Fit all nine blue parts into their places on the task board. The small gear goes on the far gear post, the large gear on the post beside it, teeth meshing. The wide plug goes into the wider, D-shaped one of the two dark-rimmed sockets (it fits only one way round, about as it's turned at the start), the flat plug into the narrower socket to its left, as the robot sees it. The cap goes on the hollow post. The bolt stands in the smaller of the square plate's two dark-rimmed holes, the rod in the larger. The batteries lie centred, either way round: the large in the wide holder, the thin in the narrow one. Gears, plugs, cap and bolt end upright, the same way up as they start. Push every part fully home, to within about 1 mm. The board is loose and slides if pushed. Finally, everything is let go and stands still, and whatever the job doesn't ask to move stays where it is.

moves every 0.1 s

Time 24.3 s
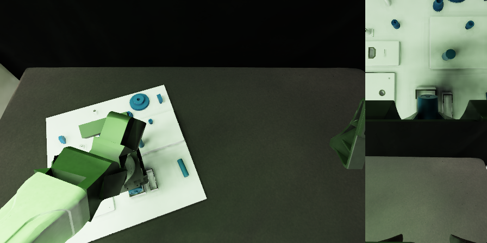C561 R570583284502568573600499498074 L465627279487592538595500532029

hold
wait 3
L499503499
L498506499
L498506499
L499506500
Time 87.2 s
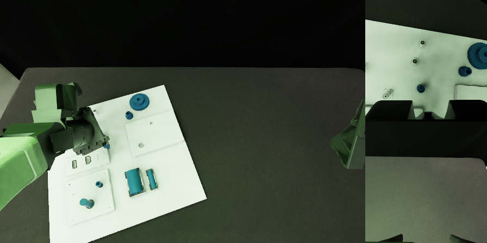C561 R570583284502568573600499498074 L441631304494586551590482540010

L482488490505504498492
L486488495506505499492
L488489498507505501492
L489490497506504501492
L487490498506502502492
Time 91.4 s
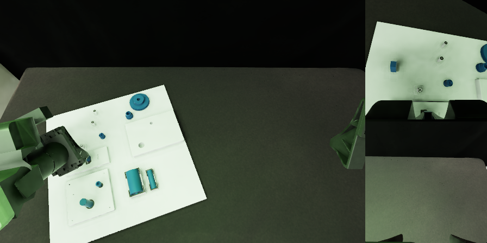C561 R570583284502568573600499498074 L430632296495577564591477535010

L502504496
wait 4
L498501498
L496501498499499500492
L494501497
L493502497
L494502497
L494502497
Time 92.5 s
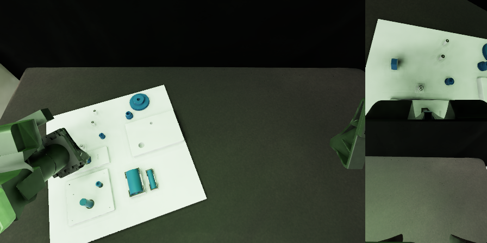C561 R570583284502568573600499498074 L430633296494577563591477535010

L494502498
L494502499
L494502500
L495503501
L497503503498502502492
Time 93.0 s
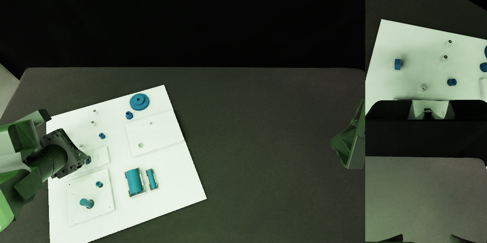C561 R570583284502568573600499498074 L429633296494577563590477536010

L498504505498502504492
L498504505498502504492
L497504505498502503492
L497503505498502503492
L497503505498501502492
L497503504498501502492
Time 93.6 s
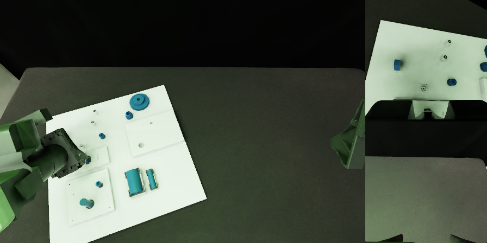C561 R570583284502568573600499498074 L429633296493577563591479536010

L497503504498501502492
L498503503
L497502502
L497501502
L497500502
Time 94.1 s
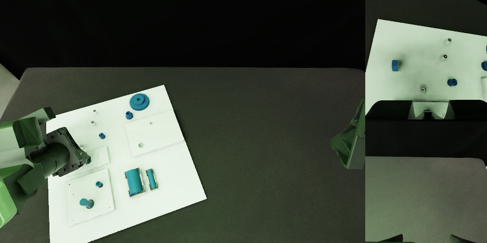C561 R570583284502568573600499498074 L429634296494579561592480534010

L497500502
L497500502
L497499502
L498499502
L498499502
L498499502
L499499502501500505492
L500499503501501509492
L499500502503501513492
L499500502505501515492
L501500501508501515492
L502499501511501515492
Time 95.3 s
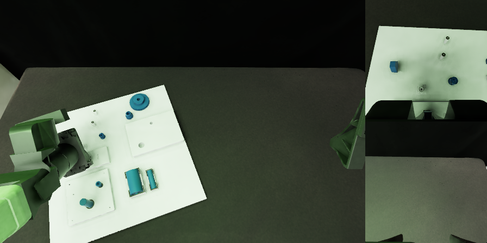C561 R570583284502568573600499498074 L430635296482576563595495532010

L502500500513500512492
L503501500514500508492
L503501500510500503492
L502501500506501501492
L503502500503501500492
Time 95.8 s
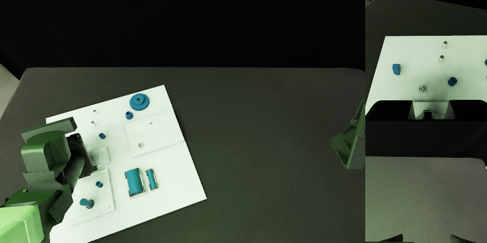C561 R570583284502568573600499498074 L430635296475566570595501532010

L503502500503501499492
L503502500503501499492
L503502500503501499492
L504502500503502498492
L504502500503502498492
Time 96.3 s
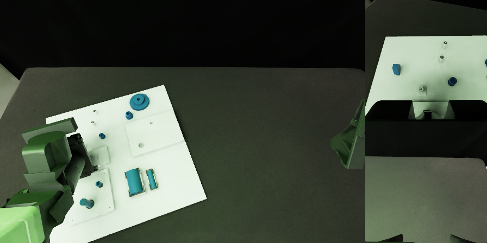C561 R570583284502568573600499498074 L430635296474566571595502532010

L504502501502502498516
L504501501502502498516
L504492501502502498516
L505484497
L501473497497501497500
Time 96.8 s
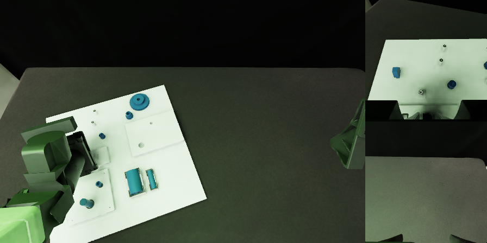C561 R570583284502568573600499498074 L430633297474565572595502532025

L497462499494501496500
L486463505489500493500
L479475503483500491500
L476497497477501489513
L481518490473503489513
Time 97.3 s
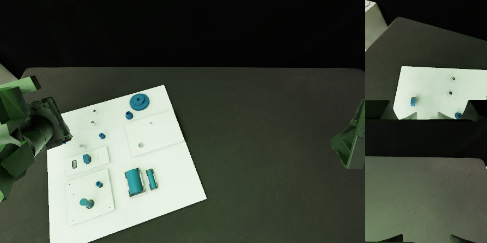C561 R570583284502568573600499498074 L418617308472568568593501537036

L490529483473504488505
L502525479479504489500
L505517483484504491500
L504512488489504492500
L500510493491503493500
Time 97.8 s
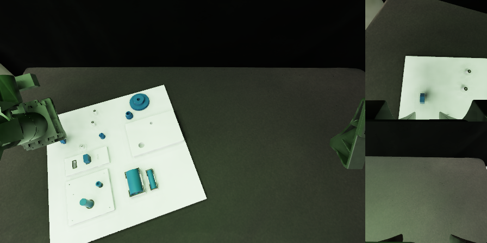C561 R570583284502568573600499498074 L413623307477581554593503536037

L499509493492502493500
L500508493492502493500
L502507494493502494500
L503507494494502494500
L503507493494502494500
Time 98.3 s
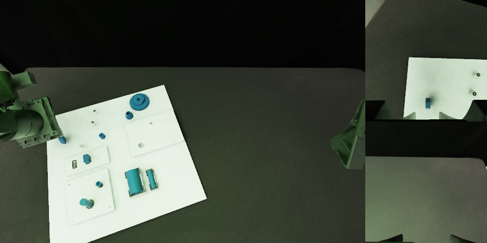C561 R570583284502568573600499498074 L409625308478583550593503536037

L503507493494502494500
L505505493495501494500
L507503492496501494500
L509502491496502494500
L509502492497502494500
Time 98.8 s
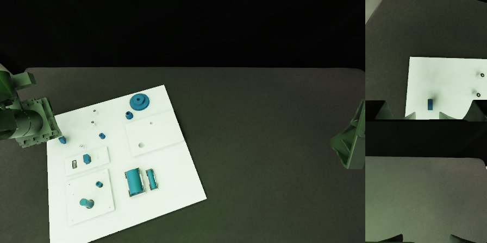C561 R570583284502568573600499498074 L408626308479585549593503536037

L508501492497501495500
L508501493497501495500
L506501493497501496500
L505500496498500497500
L503500498
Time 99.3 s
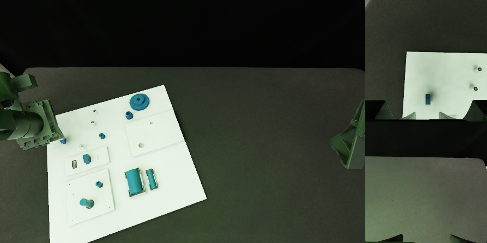C561 R570583284502568573600499498074 L410627306482587546594501534037

hold
hold
hold
hold
hold
L498499504
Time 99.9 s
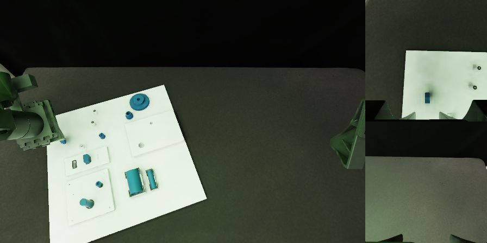C561 R570583284502568573600499498074 L410627306483587546594500534037

L496500506
L495501508
L496504507
L496506506
L496506506
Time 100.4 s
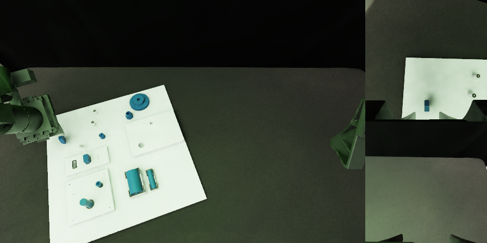C561 R570583284502568573600499498074 L409626310482586547594500535037

L497508503
L498510500
L498513498
L498516498
L498516498
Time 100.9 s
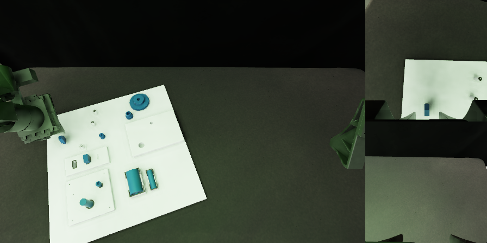C561 R570583284502568573600499498074 L409628311483587547594500535037

L499517498
L499518497
L499518497
L499518497
L499518497
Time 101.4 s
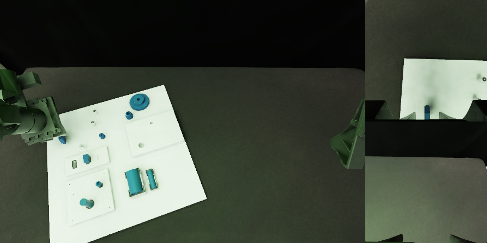C561 R570583284502568573600499498074 L409631311483587547594500535037

L499515498
L499513497
L499511497
L499510497
L500510497
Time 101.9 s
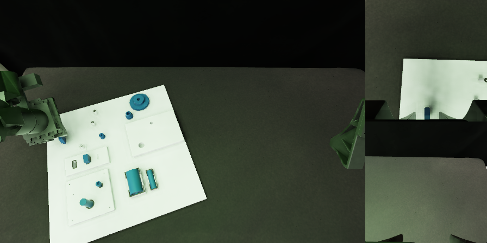C561 R570583284502568573600499498074 L409632311482586547594500535037

L500510496
L500509496
L499506498
L499502500
hold
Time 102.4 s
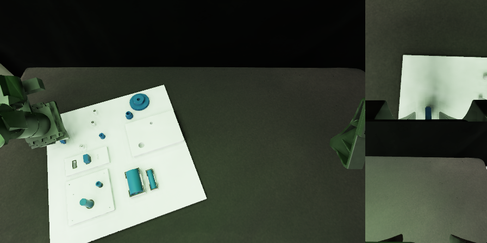C561 R570583284502568573600499498074 L409635310483587546594500535037

hold
hold
hold
hold
L500499499500500500463
L500499500500500500464
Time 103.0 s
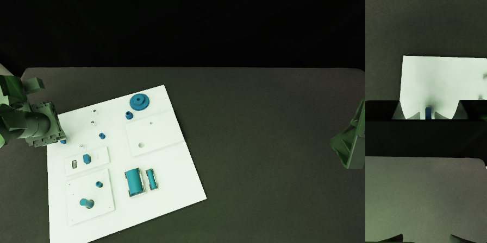C561 R570583284502568573600499498074 L409635310483587546594500535015

L500499500500500500478
L500499500500500500494
L500498500500500500494
L500499500500500500494
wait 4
L505491493498500496494
L510483487496501491494
L519481475494501486494
L525480468493501484494
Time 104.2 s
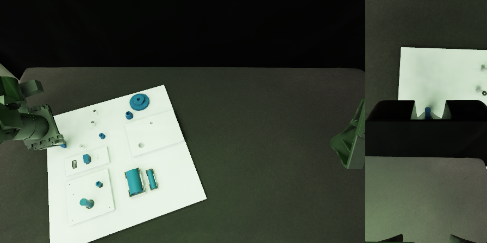C561 R570583284502568573600499498074 L411634306489590541594495534007

L527479468494500484494
L522483477497500488494
L520492478496500489494
L518499478496500491494
L517500479497500492494
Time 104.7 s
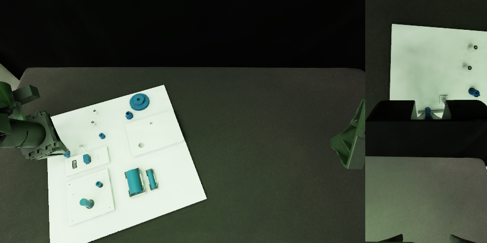C561 R570583284502568573600499498074 L417631298501593536593485534007

L515498482498499493494
L512494488500499494494
L510494490500499495494
L509494490500499496494
L509495490500499496494
